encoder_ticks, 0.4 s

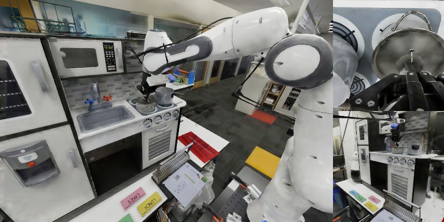R joints 18 15 -6 -94 -4 124 15, 692 151 600, 28 -1 -96, 3 100 0, 3. Camera 79 524 907, 66 -58 -48, -63 -77 6
2258,2223,1985,984,2007,3459,2223,3

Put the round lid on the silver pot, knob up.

2258,2227,1985,983,2007,3464,2225,0
